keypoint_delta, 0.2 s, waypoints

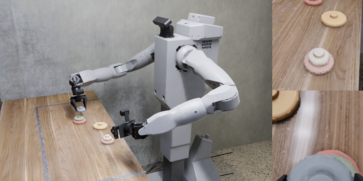R -371 812 1866, 29 75 -59, -90 0 -44, 60. L -89 746 1450, -54 34 77, 82 0 57, 89. Base. Camera 903, 0 34 94, 100 0 0

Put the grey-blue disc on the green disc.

R489498508460500481535499517 L499499501505502502497502498 B500500500
